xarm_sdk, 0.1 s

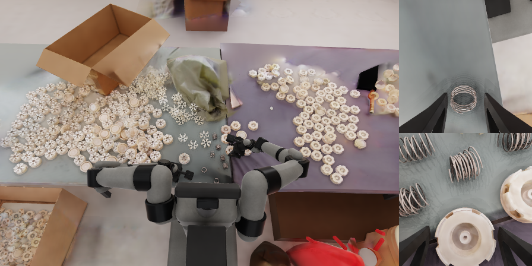R 442 -154 21, 14 56 -82, 97 -25 -1, 73. L 255 161 21, -4 -8 -100, -97 25 1, 39. Camera -188 19 1233, 52 1 -85, 3 -100 0
right.set_servo_cartesian([442.3, -154.4, 20.7, -179.2, -34.9, 75.0])
right.set_gripper_position(686)
left.set_servo_cartesian([255.1, 160.9, 20.5, 179.2, -5.2, -104.7])
left.set_gripper_position(367)

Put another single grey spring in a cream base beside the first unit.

right.set_servo_cartesian([442.4, -154.3, 21.0, -179.4, -34.6, 75.1])
right.set_gripper_position(418)
left.set_servo_cartesian([258.9, 160.9, 21.4, 179.8, -5.4, -104.8])
left.set_gripper_position(126)
